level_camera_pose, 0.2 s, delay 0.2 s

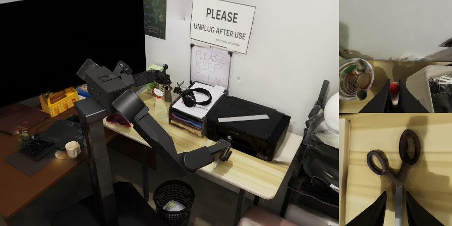R 286 1232 1345, 1 90 44, 84 23 -49, 29. L -1 1124 2035, 57 67 48, 78 -25 -58, 13. Camera 1255, 0 56 83, 100 0 0
R572808586501590544584523451029 L500781759557567548578475442013

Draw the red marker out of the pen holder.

R572806586501590543584523451030 L499779759557566549578477442000
